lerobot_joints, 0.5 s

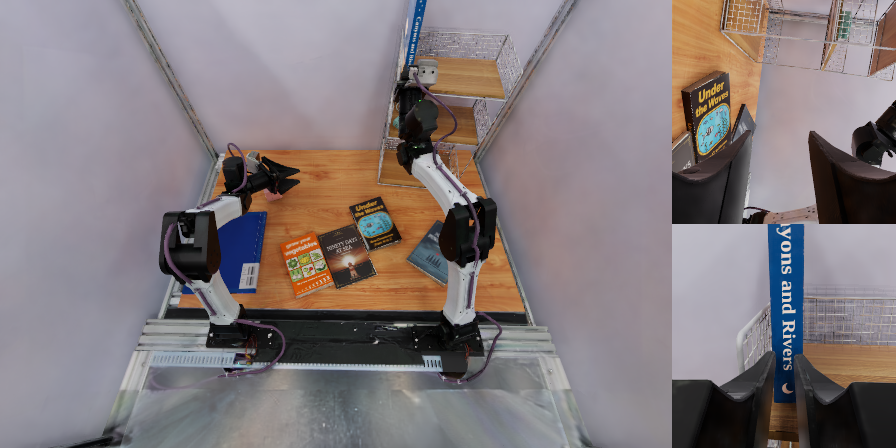R joints 17 121 111 40 16 -9, 616 -170 457, 86 -2 51, -2 -100 0, 13. L joints 1 106 63 23 49 -76, 465 164 195, 64 -74 -20, 14 -15 98, 38. Camera -114 11 864, 51 2 -86, 2 -100 -1
{"right_j1.pos": 17.1, "right_j2.pos": 121.2, "right_j3.pos": 111.2, "right_j4.pos": 40.4, "right_j5.pos": 16.4, "right_j6.pos": -9.2, "right_grip.pos": 16, "left_j1.pos": 1.3, "left_j2.pos": 105.9, "left_j3.pos": 63.2, "left_j4.pos": 23.4, "left_j5.pos": 49.1, "left_j6.pos": -76.0, "left_grip.pos": 45}

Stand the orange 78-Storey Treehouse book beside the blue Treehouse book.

{"right_j1.pos": 21.0, "right_j2.pos": 106.3, "right_j3.pos": 90.3, "right_j4.pos": 43.8, "right_j5.pos": 19.0, "right_j6.pos": -9.0, "right_grip.pos": 45, "left_j1.pos": 1.3, "left_j2.pos": 105.9, "left_j3.pos": 63.2, "left_j4.pos": 23.4, "left_j5.pos": 49.1, "left_j6.pos": -76.0, "left_grip.pos": 46}
